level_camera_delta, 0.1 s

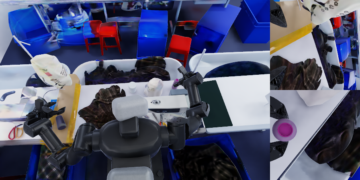R 357 1231 793, -33 87 36, 74 0 67, 47. L -607 1110 529, 37 57 73, 90 -3 -43, 92. Camera 1308, -2 86 51, 100 2 0

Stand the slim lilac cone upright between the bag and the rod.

R500502501500500500489
